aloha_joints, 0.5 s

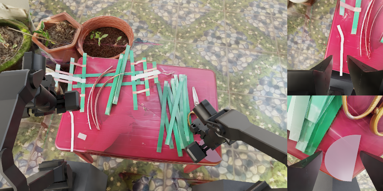R joints 37 89 45 -49 0 -2, 175 -176 15, -4 -2 -100, 64 -77 0, 62. L joints 13 71 58 -70 0 -2, 210 358 131, 11 2 -99, 27 -96 1, 23. Camera -23 53 794, 44 3 -90, 11 -99 2
[0.235, 1.247, 1.016, -1.224, 0.005, -0.038, 0.27, 0.652, 1.546, 0.781, -0.851, -0.001, -0.042, 0.72]

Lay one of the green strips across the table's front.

[0.235, 1.247, 1.016, -1.224, 0.005, -0.038, 0.27, 0.678, 1.553, 0.921, -0.982, -0.004, 0.040, 0.62]
